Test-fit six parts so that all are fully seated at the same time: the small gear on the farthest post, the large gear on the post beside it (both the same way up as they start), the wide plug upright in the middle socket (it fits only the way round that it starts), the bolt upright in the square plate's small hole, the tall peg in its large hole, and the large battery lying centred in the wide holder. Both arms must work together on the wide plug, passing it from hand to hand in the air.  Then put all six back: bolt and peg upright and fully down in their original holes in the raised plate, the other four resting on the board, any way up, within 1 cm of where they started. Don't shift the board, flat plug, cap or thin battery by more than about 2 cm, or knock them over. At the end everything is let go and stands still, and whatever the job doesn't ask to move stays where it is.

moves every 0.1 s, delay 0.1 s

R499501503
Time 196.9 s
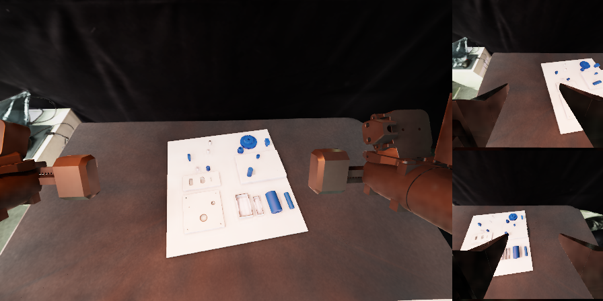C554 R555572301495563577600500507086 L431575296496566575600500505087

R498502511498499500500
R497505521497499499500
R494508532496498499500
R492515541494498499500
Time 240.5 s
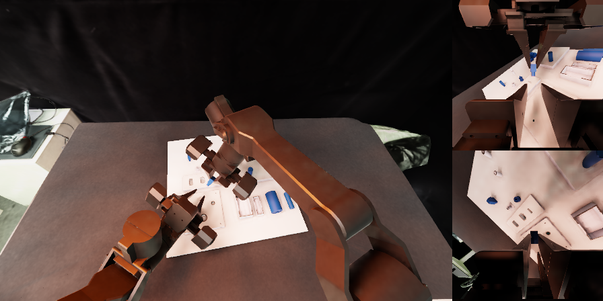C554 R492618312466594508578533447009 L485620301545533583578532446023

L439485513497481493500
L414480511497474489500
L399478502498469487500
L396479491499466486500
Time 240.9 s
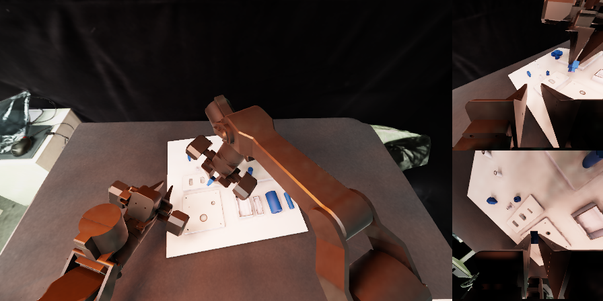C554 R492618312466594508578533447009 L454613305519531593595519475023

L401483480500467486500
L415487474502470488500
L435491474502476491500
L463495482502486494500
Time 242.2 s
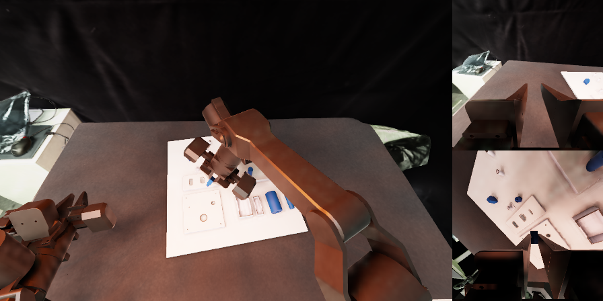C554 R491621312470594514585533459009 L417606295480530593598500521023

R489517505526475483500
R489515504527474480500
R490512502526476480500
R491507500522480482500
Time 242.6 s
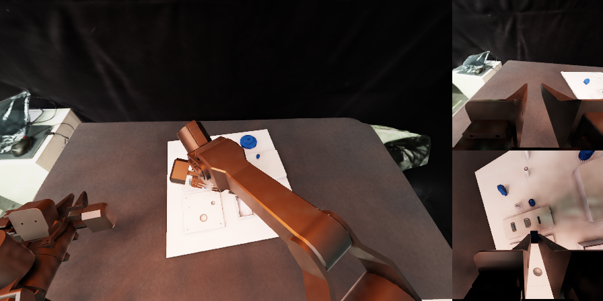C554 R486627314485591539599516502009 L417606295480530593598500521023

R494504499517485485500
R496501499511491490500
R499501499504496496500
hold
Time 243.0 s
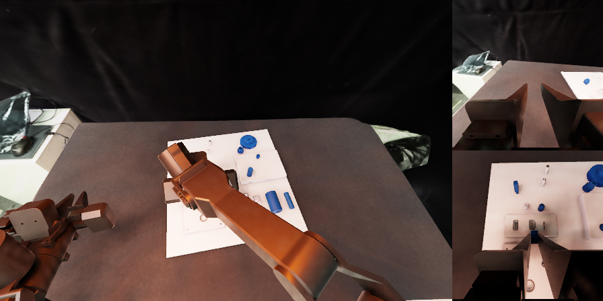C554 R484629313491585551598499519009 L417606295480530593598500521023

hold
hold
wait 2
R500500503
R499501507
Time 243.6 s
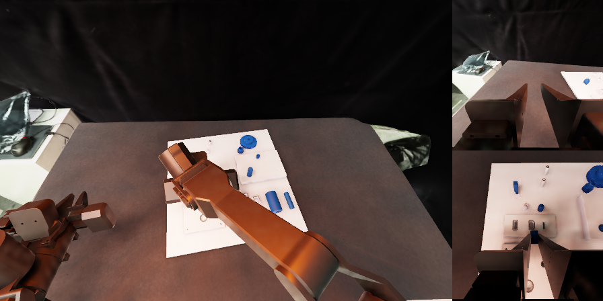C554 R484628314490585551598500519009 L417606295480530593598500521023

R498501507
R498501507
R498500506
R498501505501500500500
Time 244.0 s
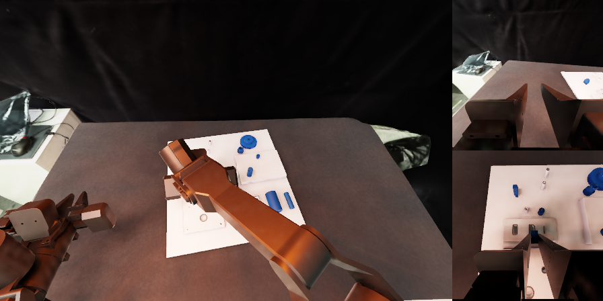C554 R484629317490585551598500519009 L417606295480530593598500521023

R498501505
R499501504
R499501504
R499500504
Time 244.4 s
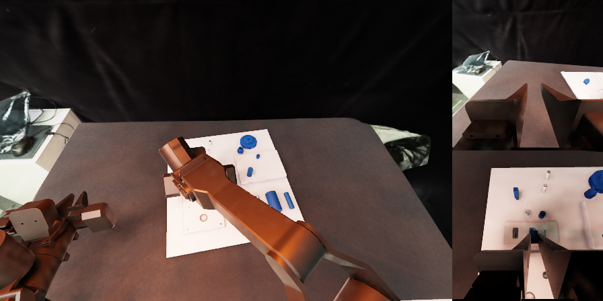C554 R483629318490585552598500519009 L417606295480530593598500521023

R499501504
R499501504
R499501503
R499501502
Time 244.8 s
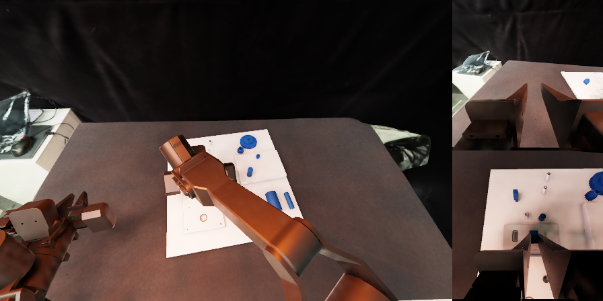C554 R483630320490585552598500519009 L417606295480530593598500521023

R499502501
R500503500
R500503500
R500504500
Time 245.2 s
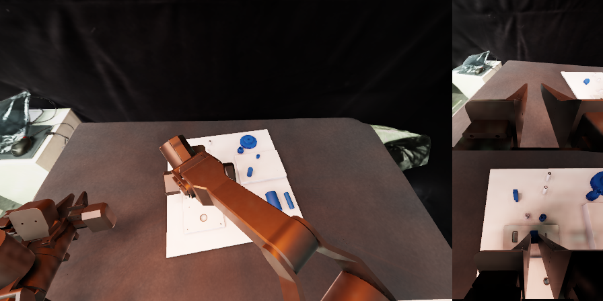C554 R483630320490585552598500519009 L417606295480530593598500521023

R500504500
R500503500
hold
hold
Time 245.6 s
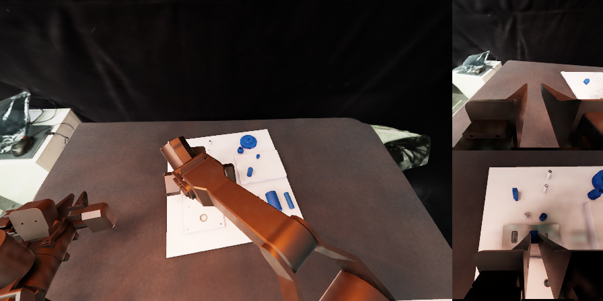C554 R483631320490585552598500519009 L417606295480530593598500521023

hold
R500503501
R500506501
R499506500
R500503500
hold
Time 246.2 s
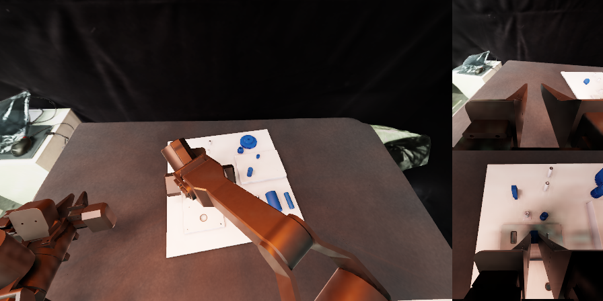C554 R483633320490585552598500519009 L417606295480530593598500521023

R500501500500500500518
R500500500500500500518
R500501499500500500512
hold
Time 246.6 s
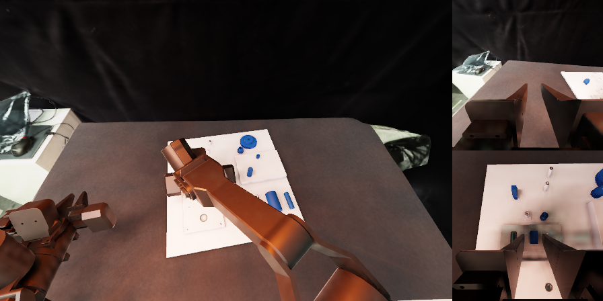C554 R483633320491585552598500519026 L417606295480530593598500521023

hold
hold
hold
R500495500
R500490500
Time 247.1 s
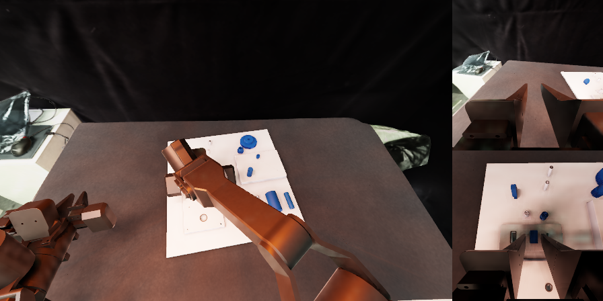C554 R483633320491585552598499519026 L417606295480530593598500521023

R500486500
R500486500
R500491500
R500496501
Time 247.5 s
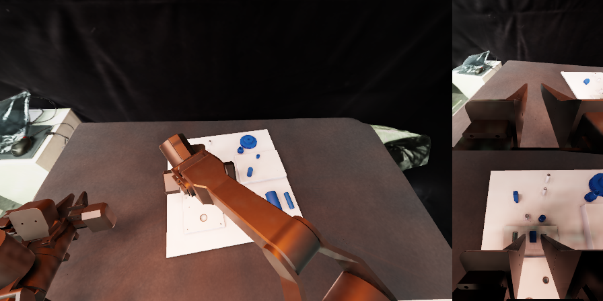C554 R483628320490585552598500519026 L417606295480530593598500521023

hold
hold
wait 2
R509500506499499499500
R534499522495499496500
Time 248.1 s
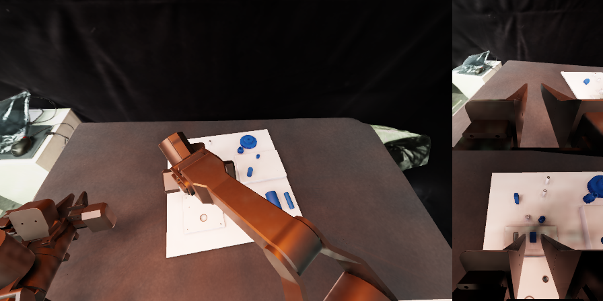C554 R483628321490585552598500519026 L417606295480530593598500521023

R566499537490498494500
R590496543488497495500
R596496536487497497500
R585496524489497499500
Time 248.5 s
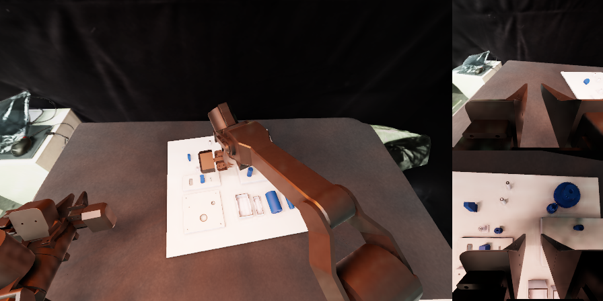C554 R516627335494592538597497523026 L417606295480530593598500521023

R555496512493498500500
R522498504497499501500
R503500500
hold
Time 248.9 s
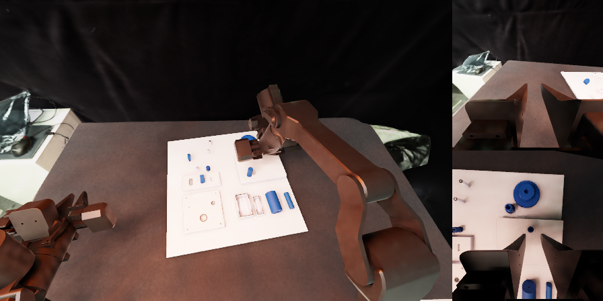C554 R529626338493595532597499524026 L417606295480530593598500521023

hold
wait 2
R499506502
R498510504
R497514504
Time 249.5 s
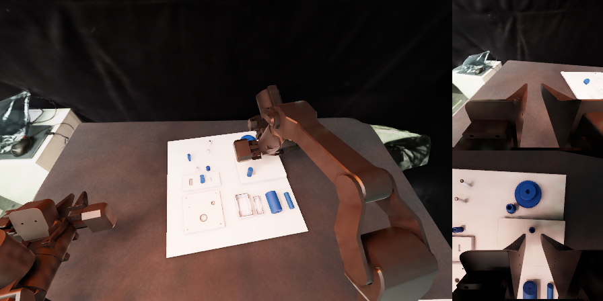C554 R529627339493595532597499524026 L417606295480530593598500521023

R498513504
R499509502
R499507502
R499508502
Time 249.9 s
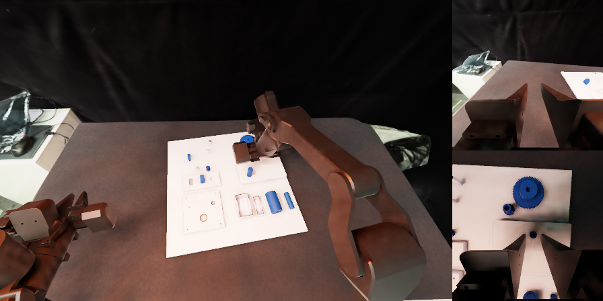C554 R529632340493595532597499524026 L417606295480530593598500521023

R500506502
R500502501
hold
R500500500500500500481
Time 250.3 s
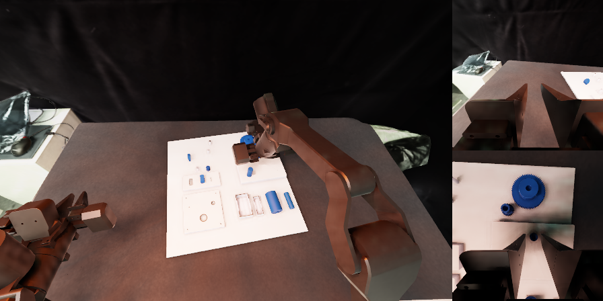C554 R529633340493595532597499524026 L417606295480530593598500521023

R499500500500499500481
R500500500500500500493
hold
hold
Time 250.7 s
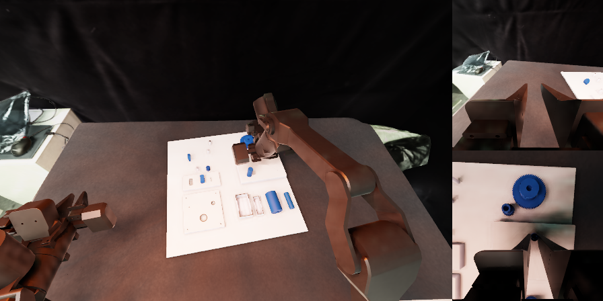C554 R528633340492595531597500524009 L417606295480530593598500521023

hold
R500494500
R500489500
R500485500
R500485500
R500485500
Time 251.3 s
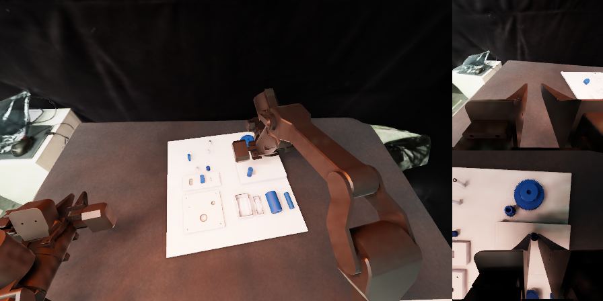C554 R528628340492595531597500524009 L417606295480530593598500521023

R500485500
R500490500
R500496500
hold
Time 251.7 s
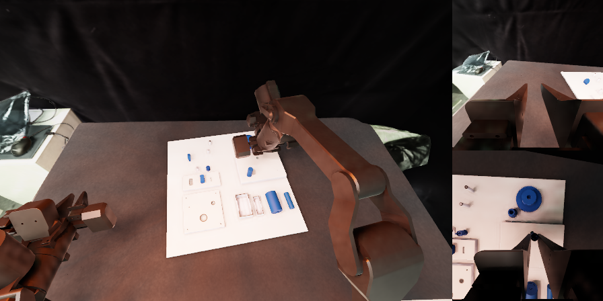C554 R528624340492595532597500524009 L417606295480530593598500521023

hold
R494501495499498500500
R477502482498494499500
R456504464497488499500
R442505447496484498500
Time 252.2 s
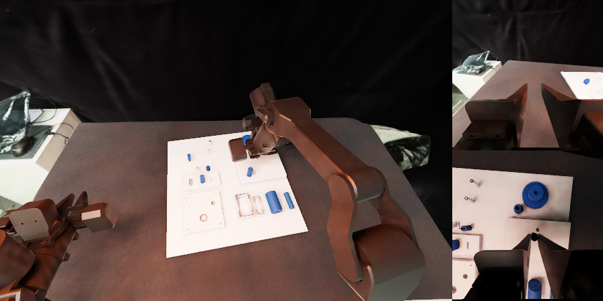C554 R520625334491595529595500532009 L417606295480530593598500521023

R441507435495482498500
R446508429495481498500
R458508432495483498500
R471508443496486497500
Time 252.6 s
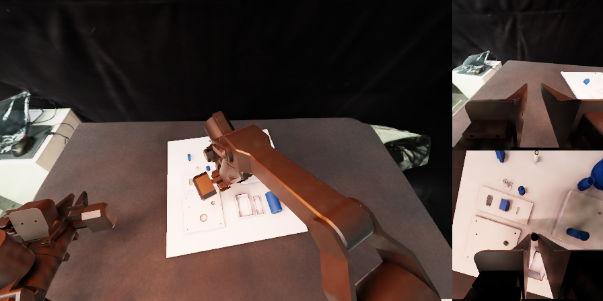C554 R498628307488597519584500555009 L417606295480530593598500521023

R484505463498491498500
R494502485500496499500
R499500498
hold
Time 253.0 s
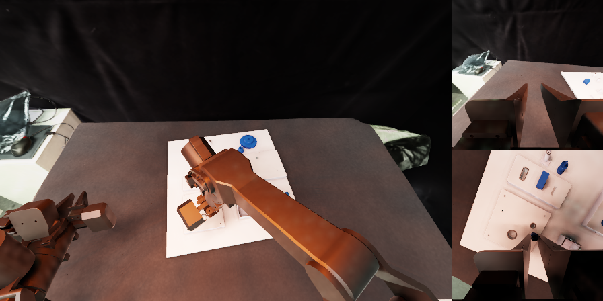C554 R494629298488598517579500561009 L417606295480530593598500521023

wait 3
R499500501
R498501503
R497501504
R497502503
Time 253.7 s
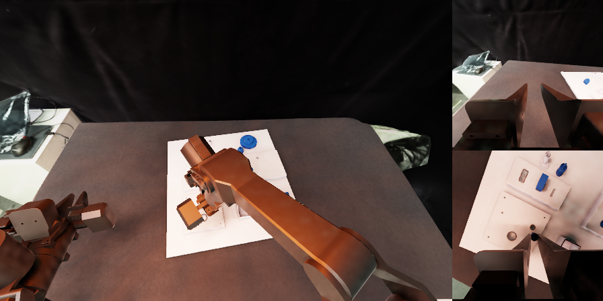C554 R493629299487598517579500561009 L417606295480530593598500521023

R497502503499500500500
R498502504
R497501503
R498501503
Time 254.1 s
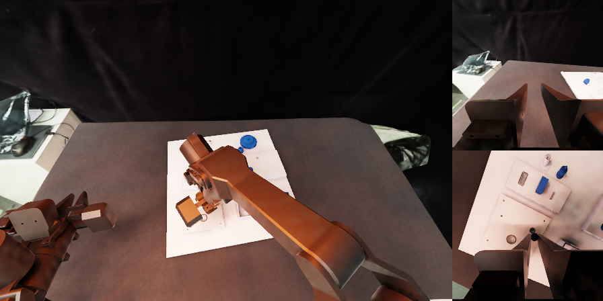C554 R493630300488598516579500561009 L417606295480530593598500521023

R499502502
R499503501
R499503500
R500502500
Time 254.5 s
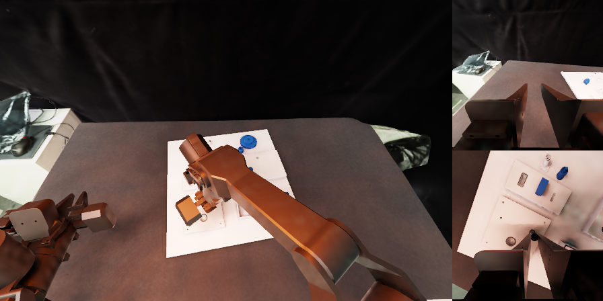C554 R492630301488598517579500561009 L417606295480530593598500521023

R500502500
R499502501
R499502501
R499501501501500501500
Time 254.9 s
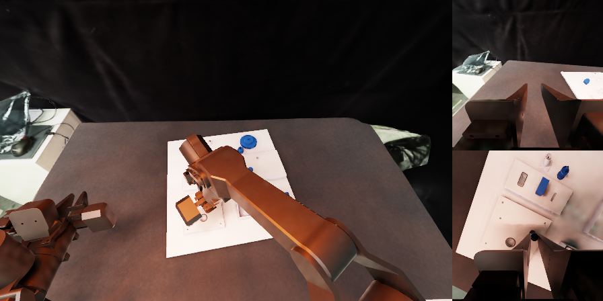C554 R492631301488598516579500561009 L417606295480530593598500521023

R500502500503500503500
R500503500504500503500
R501502500502500502500
hold
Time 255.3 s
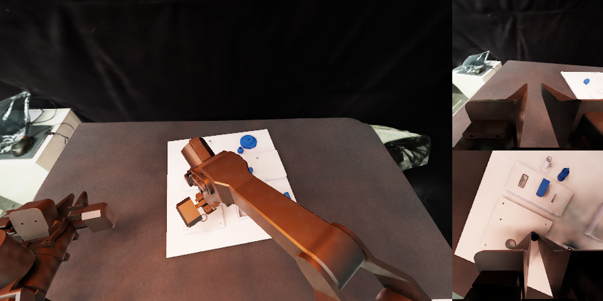C554 R492632301485597520579500561009 L417606295480530593598500521023

hold
hold
hold
R500503500503500502500
R500506499505500504500
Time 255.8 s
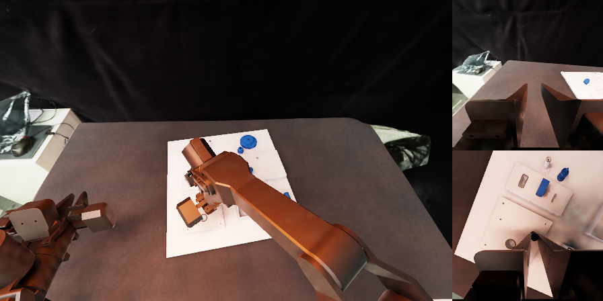C554 R492632301483596521579500561009 L417606295480530593598500521023

R501506499506500504500
R500502500503500502500
hold
R500500500500500500518
